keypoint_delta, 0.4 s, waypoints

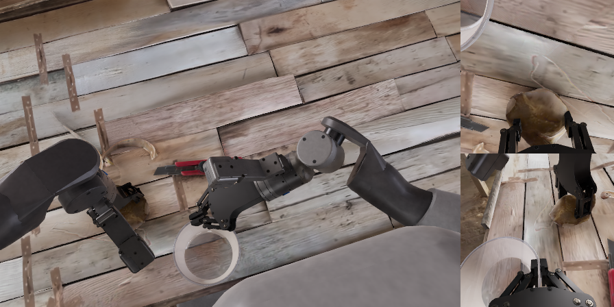R -63 754 114, -82 46 -34, -31 14 94, 4. L -205 781 138, 0 100 0, -81 0 -59, 58. Camera 814, 0 95 30, 100 0 0

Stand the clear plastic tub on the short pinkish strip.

R500500500499501504501499496 L500500500488500491512501509
